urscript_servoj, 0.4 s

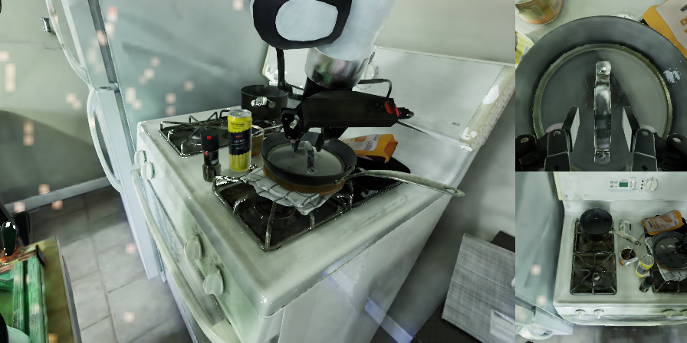R joints 23 10 -36 -115 33 127 -90, 615 -51 109, 20 32 -93, 85 -53 0, 48. Camera 231 -365 341, 53 66 -53, 79 -61 4
servoj([0.4026, 0.1713, -0.6247, -2.0027, 0.5783, 2.2114, -1.5684])
rq_move(117)

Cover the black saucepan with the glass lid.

servoj([0.3984, 0.1895, -0.6191, -1.9905, 0.5804, 2.2076, -1.5654])
rq_move(246)
